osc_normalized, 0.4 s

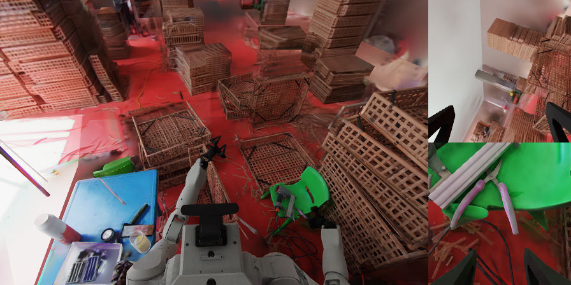R 423 -691 111, 59 9 -80, 19 -98 3, 47. L 814 -87 524, 68 -68 27, -2 -39 -92, 89. Camera -121 -9 1486, 69 -2 -72, -3 -100 -1

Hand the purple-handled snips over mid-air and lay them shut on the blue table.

[-0.001, -0.058, -0.024, 0.000, 0.023, -0.006, -0.03, 0.000, 0.000, 0.000, 0.000, 0.000, 0.000, -0.98]
